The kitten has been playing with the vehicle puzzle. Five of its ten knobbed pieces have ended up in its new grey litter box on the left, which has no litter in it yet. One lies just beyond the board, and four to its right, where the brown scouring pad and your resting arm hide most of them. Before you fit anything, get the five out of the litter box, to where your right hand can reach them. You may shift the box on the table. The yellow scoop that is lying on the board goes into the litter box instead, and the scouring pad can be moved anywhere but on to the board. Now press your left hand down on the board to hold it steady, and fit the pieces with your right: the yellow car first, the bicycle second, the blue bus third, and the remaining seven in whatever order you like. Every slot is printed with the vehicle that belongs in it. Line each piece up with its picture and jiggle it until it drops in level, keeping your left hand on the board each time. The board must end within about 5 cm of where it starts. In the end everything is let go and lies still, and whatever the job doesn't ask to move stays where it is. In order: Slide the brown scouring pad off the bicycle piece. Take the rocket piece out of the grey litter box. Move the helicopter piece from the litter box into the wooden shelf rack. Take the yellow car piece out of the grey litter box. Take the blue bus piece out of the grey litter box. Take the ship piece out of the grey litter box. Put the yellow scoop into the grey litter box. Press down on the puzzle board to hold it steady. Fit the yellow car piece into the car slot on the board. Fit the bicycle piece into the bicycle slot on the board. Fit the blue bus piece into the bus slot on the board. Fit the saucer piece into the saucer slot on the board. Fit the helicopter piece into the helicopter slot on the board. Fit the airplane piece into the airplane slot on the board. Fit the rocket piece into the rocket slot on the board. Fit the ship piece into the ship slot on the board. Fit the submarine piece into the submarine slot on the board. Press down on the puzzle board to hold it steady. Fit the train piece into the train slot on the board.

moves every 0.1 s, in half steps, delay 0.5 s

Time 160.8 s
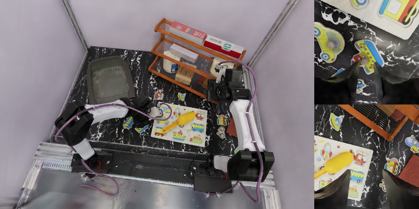C562 R569695365493578563600502508053 L484735344537592512526502403027

L612496514497454510508
L590498514499458508500
L546508513499468510500
L515516510499476510500
L493520507499484510500
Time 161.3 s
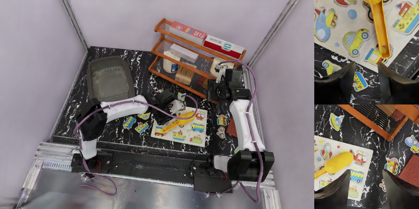C562 R569695365493578563600502508053 L514725346538591517537502407042

L489518509501488508500
L493514509503492506500
L495516511505494506500
L495516511505494506500
L495516511505496506500
